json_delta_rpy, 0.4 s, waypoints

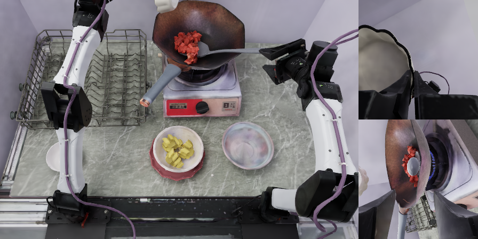R 399 -273 305, 89 22 -41, -31 -38 -87, 53. L 553 70 464, 50 -82 29, -46 3 89, 6. Camera -179 23 956, 48 -4 -87, -1 -100 4

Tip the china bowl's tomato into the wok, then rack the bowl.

{"right": {"position": {"x": 0.3, "y": -0.1, "z": -0.1}, "rotation": {"roll": 0.1, "pitch": 0.0, "yaw": 0.1}}, "left": {"position": {"x": -6.7, "y": 46.7, "z": -30.8}, "rotation": {"roll": 15.8, "pitch": -0.7, "yaw": 3.5}, "grip": 0.00}}
